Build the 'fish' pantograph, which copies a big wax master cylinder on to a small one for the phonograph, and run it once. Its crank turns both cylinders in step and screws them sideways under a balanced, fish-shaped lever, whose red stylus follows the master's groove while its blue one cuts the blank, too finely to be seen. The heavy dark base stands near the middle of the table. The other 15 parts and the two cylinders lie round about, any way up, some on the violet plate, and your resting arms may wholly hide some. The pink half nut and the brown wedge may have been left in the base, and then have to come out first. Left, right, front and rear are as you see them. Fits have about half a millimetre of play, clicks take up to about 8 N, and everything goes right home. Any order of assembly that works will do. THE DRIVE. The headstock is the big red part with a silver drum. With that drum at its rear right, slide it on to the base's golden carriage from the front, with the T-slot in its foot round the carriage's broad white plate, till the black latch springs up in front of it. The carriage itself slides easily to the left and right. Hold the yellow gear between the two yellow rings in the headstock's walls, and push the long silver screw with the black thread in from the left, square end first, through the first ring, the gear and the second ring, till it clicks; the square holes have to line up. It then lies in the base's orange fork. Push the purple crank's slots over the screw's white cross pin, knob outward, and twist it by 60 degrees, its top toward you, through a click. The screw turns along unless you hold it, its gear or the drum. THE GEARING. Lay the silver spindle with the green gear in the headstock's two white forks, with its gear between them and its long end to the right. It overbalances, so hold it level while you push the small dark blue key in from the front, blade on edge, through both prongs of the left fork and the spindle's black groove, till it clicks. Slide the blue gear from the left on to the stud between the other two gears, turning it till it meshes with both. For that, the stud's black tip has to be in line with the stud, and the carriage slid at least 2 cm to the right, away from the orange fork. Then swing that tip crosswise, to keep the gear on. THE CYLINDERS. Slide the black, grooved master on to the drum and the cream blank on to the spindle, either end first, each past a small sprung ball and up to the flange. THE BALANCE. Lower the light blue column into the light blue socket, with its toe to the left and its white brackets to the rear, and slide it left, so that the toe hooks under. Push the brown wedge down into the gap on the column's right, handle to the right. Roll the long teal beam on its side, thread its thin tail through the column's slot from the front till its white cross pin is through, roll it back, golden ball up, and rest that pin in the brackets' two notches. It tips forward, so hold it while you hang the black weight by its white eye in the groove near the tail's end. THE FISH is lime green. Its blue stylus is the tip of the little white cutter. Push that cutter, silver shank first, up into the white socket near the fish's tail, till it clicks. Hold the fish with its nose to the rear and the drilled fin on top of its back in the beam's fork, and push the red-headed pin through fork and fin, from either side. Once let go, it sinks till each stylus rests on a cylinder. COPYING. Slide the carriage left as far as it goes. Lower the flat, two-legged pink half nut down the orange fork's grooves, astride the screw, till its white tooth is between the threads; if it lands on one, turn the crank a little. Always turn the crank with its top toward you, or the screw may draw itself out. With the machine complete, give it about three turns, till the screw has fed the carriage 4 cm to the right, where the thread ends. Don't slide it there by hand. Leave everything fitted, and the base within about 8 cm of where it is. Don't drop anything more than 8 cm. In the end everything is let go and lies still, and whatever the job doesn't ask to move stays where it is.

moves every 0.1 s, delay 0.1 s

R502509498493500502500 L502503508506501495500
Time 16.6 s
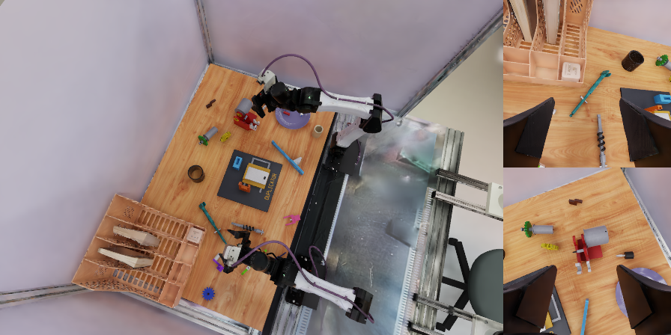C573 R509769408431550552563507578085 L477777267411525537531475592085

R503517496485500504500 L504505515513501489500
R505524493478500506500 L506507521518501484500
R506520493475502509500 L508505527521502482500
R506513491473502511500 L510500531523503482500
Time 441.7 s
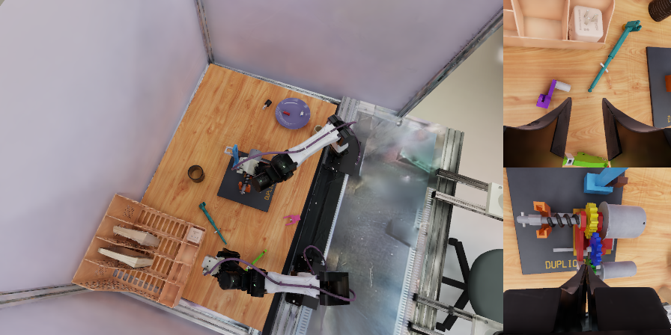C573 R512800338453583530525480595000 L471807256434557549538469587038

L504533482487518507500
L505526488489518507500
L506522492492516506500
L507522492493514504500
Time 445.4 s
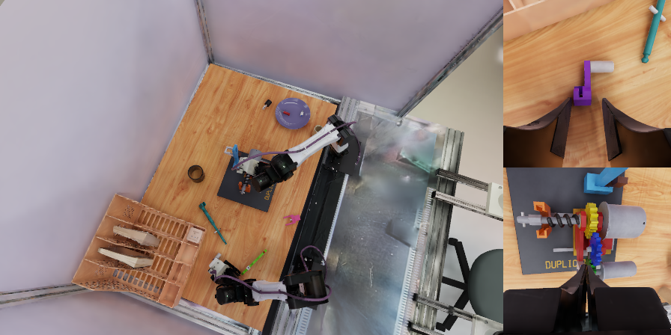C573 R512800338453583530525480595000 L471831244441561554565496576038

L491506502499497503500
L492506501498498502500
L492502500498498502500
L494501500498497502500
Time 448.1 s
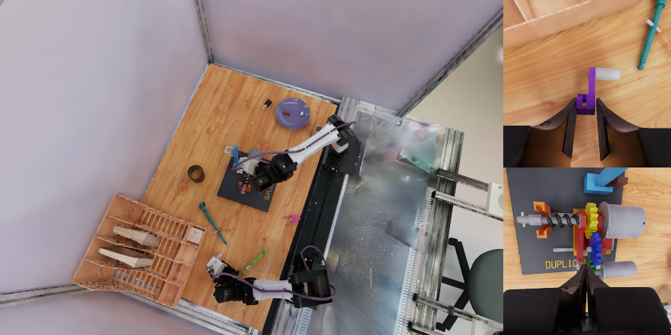C573 R512800338453583530525480595000 L470826245441562551563496577022

L491484499499501506490
L490483499499501506490
L489483499499501507490
L490485499499500506490
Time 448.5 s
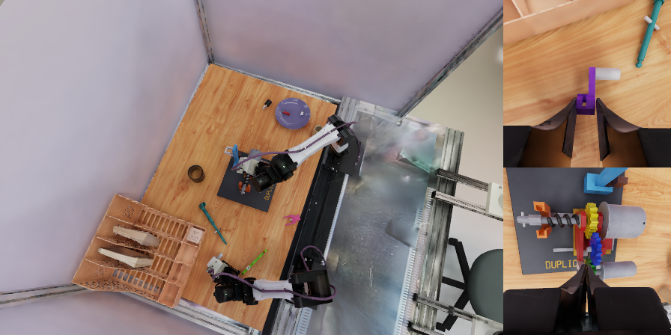C573 R512800338453583530525480595000 L470826245442563552563495577022

L494491499500500504490
L497497500
L498499500
L498499500
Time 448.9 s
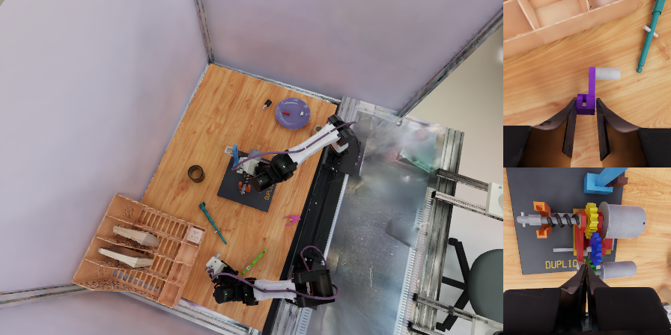C573 R512800338453583530525480595000 L469823245439561551564498577022

L498499500
L498499500
hold
hold
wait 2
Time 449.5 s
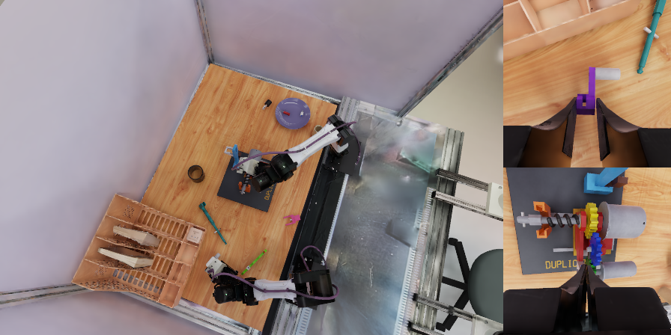C573 R512800338453583530525480595000 L468823245439560551564499577022

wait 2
R504498497501492500540
R508497494502484501540
R511495492503477501540
R513491489502473502510
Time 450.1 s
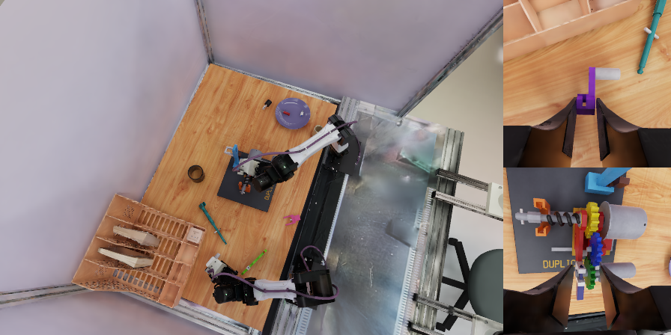C573 R513801338452583529519478596039 L468823245439560551564499577022

R510488487502471503506
R510491486502470503500
R510493486503469502500
R510495485503469503500
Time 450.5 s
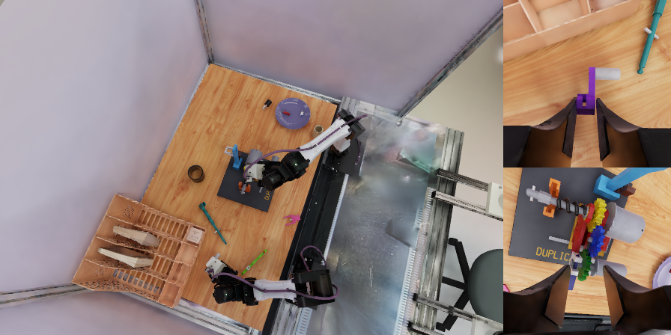C573 R517798337444580519496474596047 L468823245439560551564499577022

R509494485503469504500
R509494484503469505500
R508493483504469506500
R507493483504469506500
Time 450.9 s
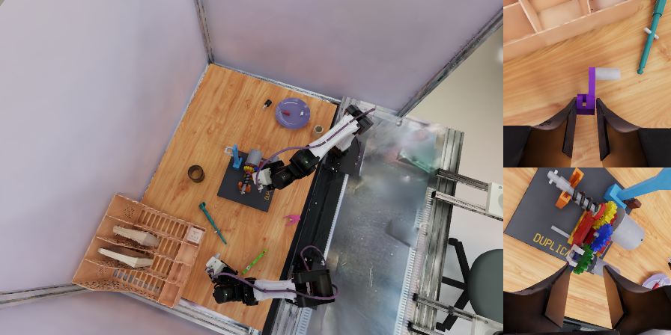C573 R521797336438578508471468590047 L468823245439560551564499577022

R506494484504471506500 L502498515502505500490
R505495484504474506500 L504495530505510499490
R504496485503477506500 L505493540506514499490
R504496485503478506500 L508492547508516498490
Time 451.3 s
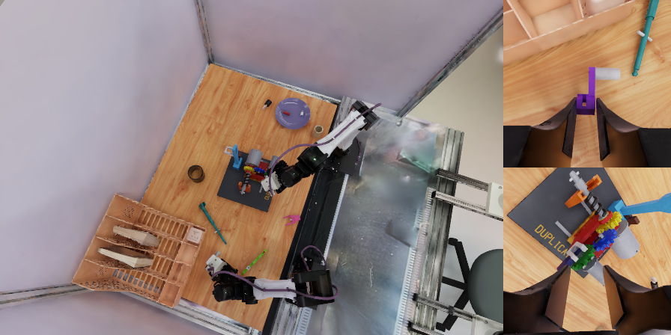C573 R524796334433575497453460579047 L468822249441559555567498574022

R505496485502478507500 L512492547509516497490
R505495486502479507500 L515493545509515496490
R505495485502478507500 L518493545509516495490
R504494484502478508500 L520492545508516495490
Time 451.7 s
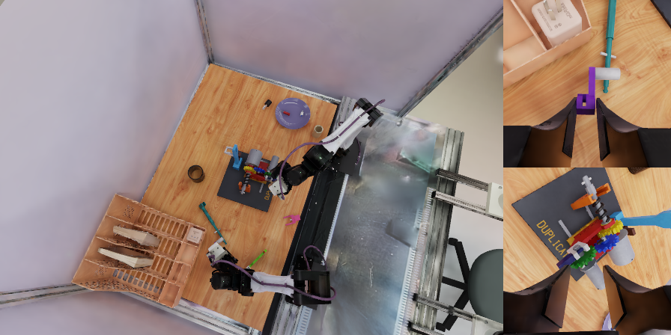C573 R526796333431571490442453567047 L470819262451554568578493562022

R504495484502479507500 L521492543508516494490
R505495484503479508500 L525493543508516493490
R505494484503479509500 L527493542508517492490
R505495484502480508500 L528494539507516492490
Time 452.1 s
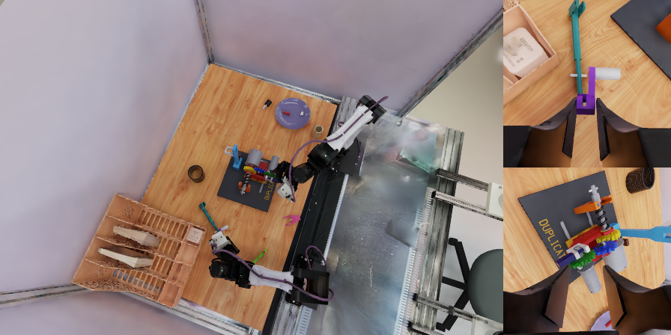C573 R528795332429568482435446554047 L474815275464549579587488547022

R506495484503479509500 L530493539507516492490
R505494483503479510500 L532492539507517492490
R506495483503480510500 L532493536506516492490
R506494483503480510500 L535493535506517491490
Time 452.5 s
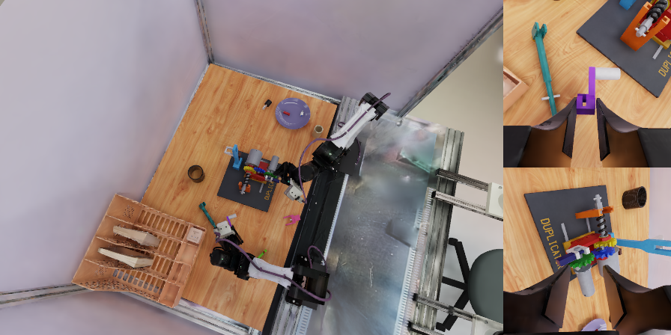C573 R530795331427564474432438540047 L480812287479544587593483531022

R506493483503480511500 L537492534506517491490
R505493484502480510500 L536492531505516490490
R506493484503480511500 L539492530505517490490
R506492483503480512500 L541491529505517490490
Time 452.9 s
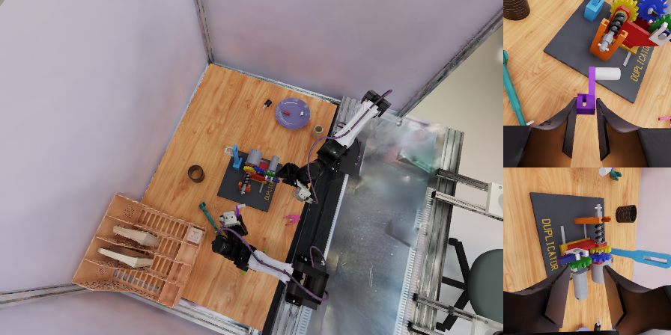C573 R532794330426559467433431526047 L489808298496539592596477514022

R507493483503481511500 L540492526504516490490
R508493482503481512500 L543492526504517489490
R508492483503481513500 L543490524504517489490
R508493483502482512500 L541491521503516490490
